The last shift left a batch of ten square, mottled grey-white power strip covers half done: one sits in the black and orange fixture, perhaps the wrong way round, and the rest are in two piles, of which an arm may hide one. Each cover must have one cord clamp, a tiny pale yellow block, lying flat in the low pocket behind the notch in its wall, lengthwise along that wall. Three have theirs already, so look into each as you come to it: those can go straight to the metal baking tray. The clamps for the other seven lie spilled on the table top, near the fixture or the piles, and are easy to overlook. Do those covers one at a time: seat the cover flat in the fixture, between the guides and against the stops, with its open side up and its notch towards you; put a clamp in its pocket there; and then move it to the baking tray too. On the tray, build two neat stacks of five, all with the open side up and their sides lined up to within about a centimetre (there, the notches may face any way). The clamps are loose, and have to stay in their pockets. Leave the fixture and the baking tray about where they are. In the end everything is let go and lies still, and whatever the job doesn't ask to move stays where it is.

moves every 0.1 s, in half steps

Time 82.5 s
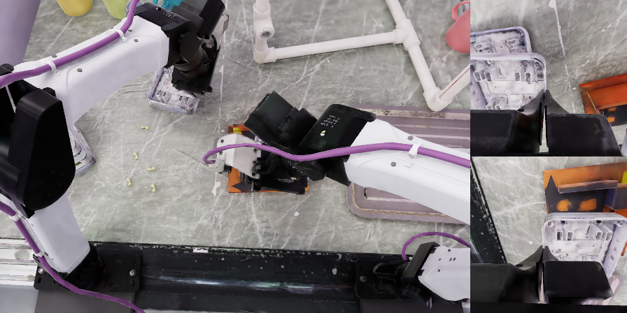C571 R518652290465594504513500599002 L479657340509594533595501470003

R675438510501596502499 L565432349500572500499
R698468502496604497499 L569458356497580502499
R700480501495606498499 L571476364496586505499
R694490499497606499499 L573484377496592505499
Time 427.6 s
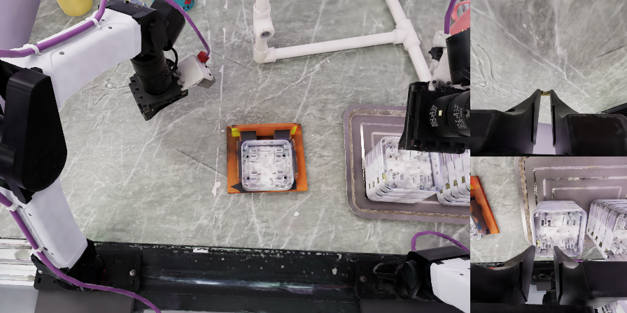C571 R572634303503592538600500492030 L454663330494600499549501413016

L656432411500406496500
L656434411500402496500
L655438409498402497500
L656452411495402498500
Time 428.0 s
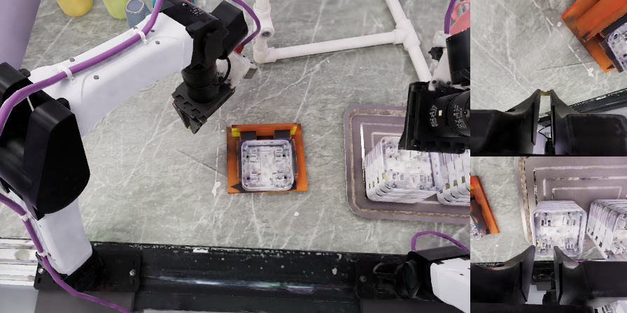C571 R572634303503592538600500492030 L480653319498600501577502437016

L655470409490402499500
L651498409489402501500
L646514412489402501500
L631530427492412502500
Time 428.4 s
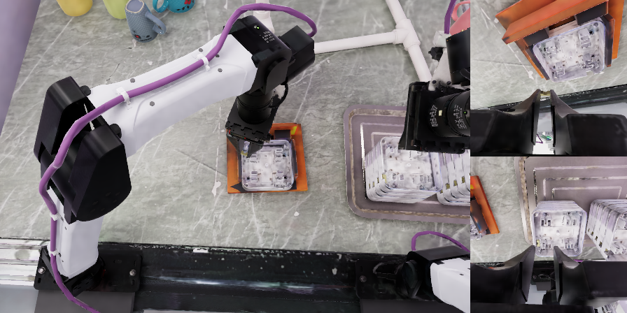C571 R572634303503592538600500492030 L505653306499600497595500470016

L618538441494420501500
L584542462496436500500
L563542477497450499500
L536534494501464497500
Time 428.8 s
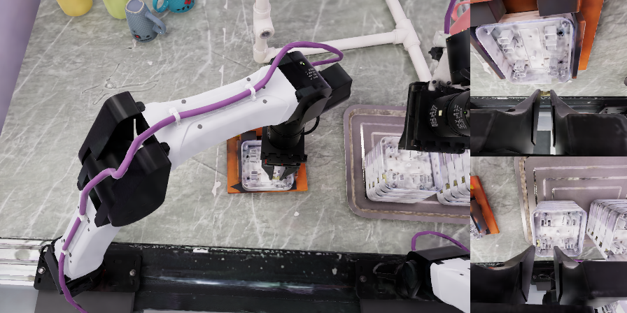C571 R572634303503592538600500492030 L517661298498600494600502495016

L523532503503476496500
L512526505501486497500
L505524504499490498500
L502518503499492498500
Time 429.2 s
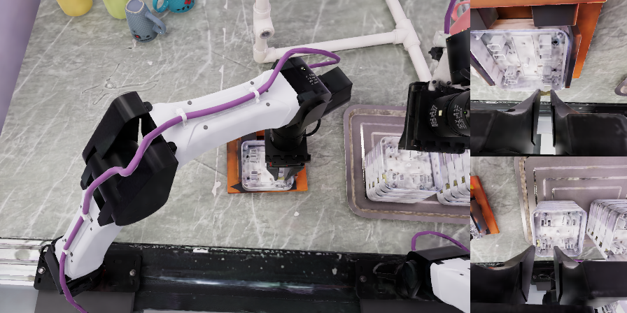C571 R572634303503592538600500492030 L519664299500600495600500501016

L500512500
L499508498
L500504500
L498504501
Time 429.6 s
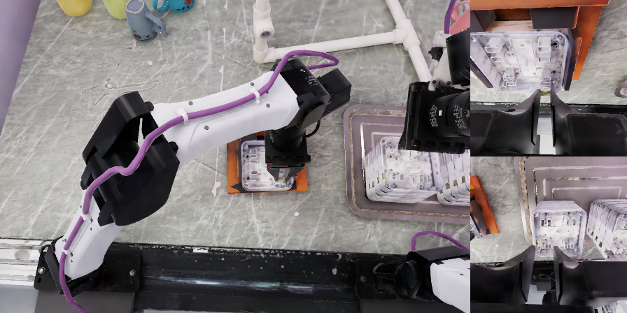C571 R572634303503592538600500492030 L520665299500600495600500502016

L497504499
L499504498
hold
hold
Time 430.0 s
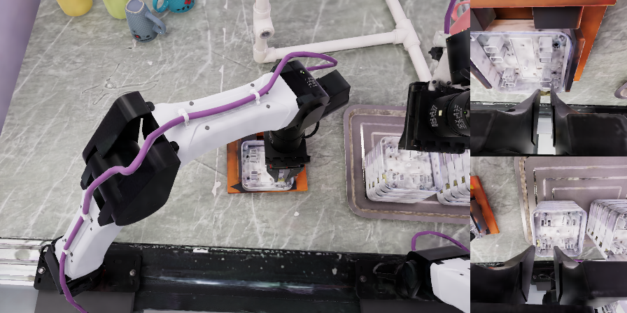C571 R572634303503592538600500492030 L519665298500600495600500504016

hold
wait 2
L498502501
L499504503
L499508503
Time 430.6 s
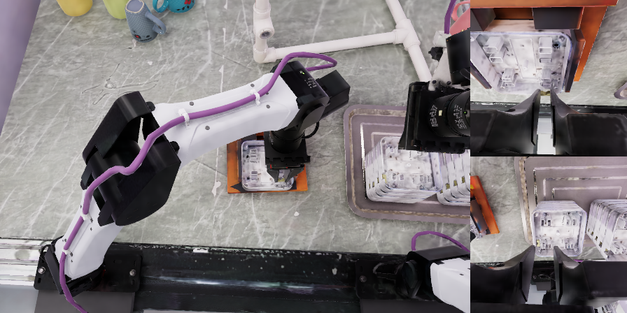C571 R572634303503592538600500492030 L519665298500600495600500504016

L499510503501502502500
L498514501
L499518498
L500520496
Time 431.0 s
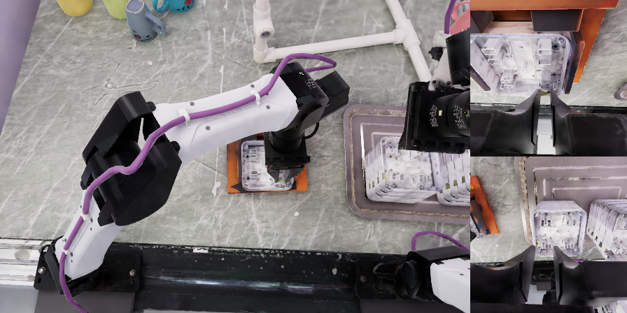C571 R572634303503592538600500492030 L520666298500600495600500504016

L502520492
L502516492
L502514492
L502512492
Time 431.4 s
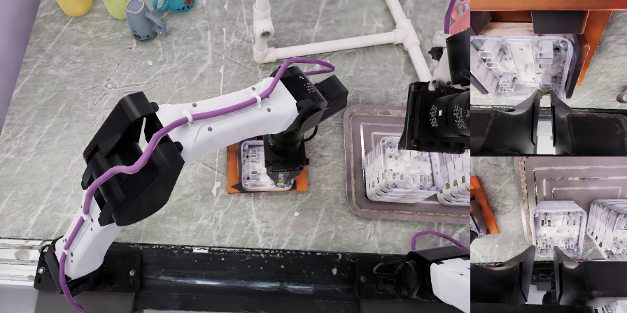C571 R572634303503592538600500492030 L519668298500600495600500504016

L503510494
L503508496
L501508497
L501506497
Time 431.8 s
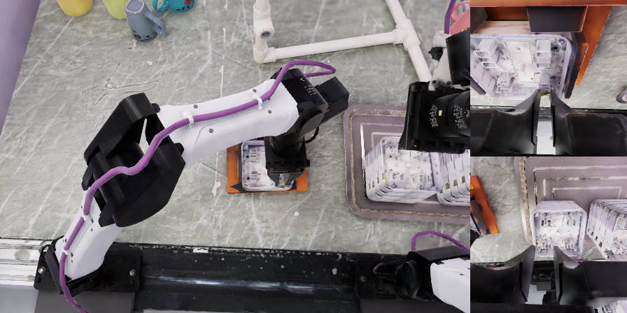C571 R572634303503592538600500492030 L520668297500600495600500504016

L501506497
L499506498
L499506498
hold
hold
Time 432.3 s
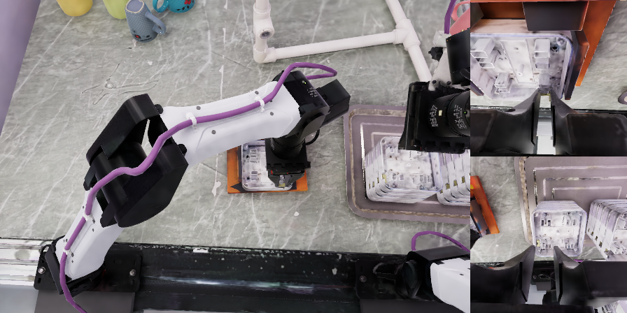C571 R572634303503592538600500492030 L520669297500600494600501504016

hold
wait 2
L498500501500502500514
L498500501500502500505
hold
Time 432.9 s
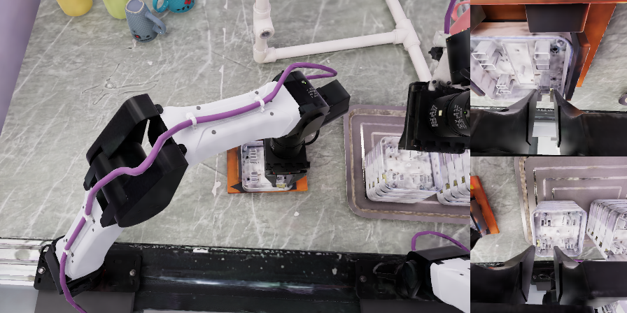C571 R572634303503592538600500492030 L520669297499600495600501504024

L500498500499502498495
hold
hold
hold
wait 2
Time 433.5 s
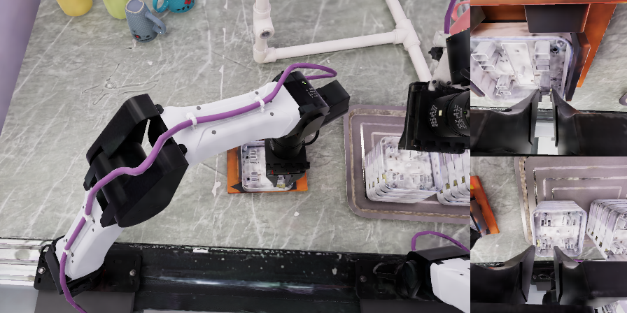C571 R572634303503592538600500492030 L520669297499600495600501503021

L500496504
L500494509500498500500
L500484512
L502474515
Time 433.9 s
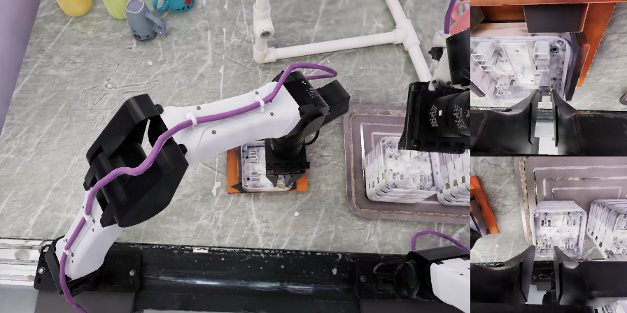C571 R572634303503592538600500492030 L520669297499600495600501502021

L500456521
L493444524
R487502498500490500500 L465440524
R475502496500482500500 L439440522497500504500
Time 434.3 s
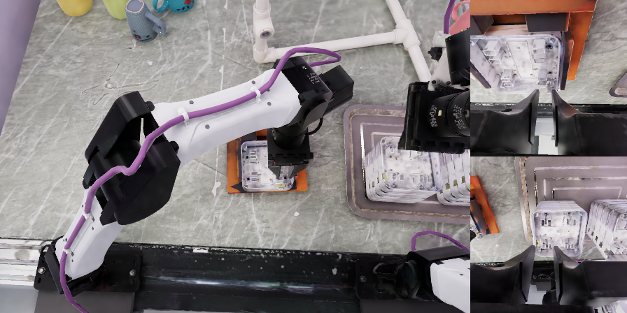C571 R571634303502592538600500493030 L520664300500600496600500503021

R449502490500462500500 L397442521499502503500
R430504486500446500500 L367436519503506501500
R405512482498426501500 L342434521505508497500
R392520478498412501500 L338438531510510492500
